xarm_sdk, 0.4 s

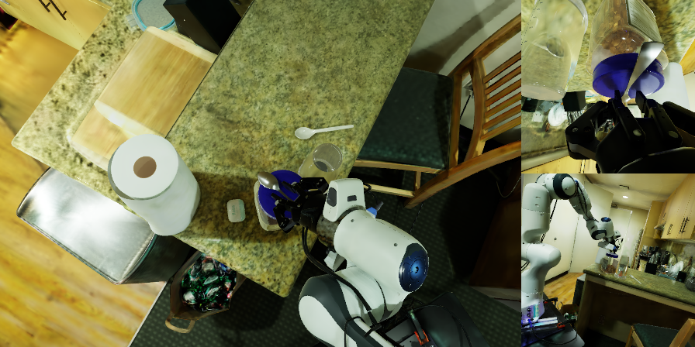R 648 76 188, 69 22 -69, -30 95 0, 31. Camera 520 203 997, 22 -13 -97, -49 -87 0
arm.set_servo_cartesian([648.2, 75.9, 188.4, 180.0, 46.2, -162.3])
arm.set_gripper_position(306)

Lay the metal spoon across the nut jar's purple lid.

arm.set_servo_cartesian([638.3, 72.3, 216.8, 180.0, 46.3, -162.3])
arm.set_gripper_position(312)
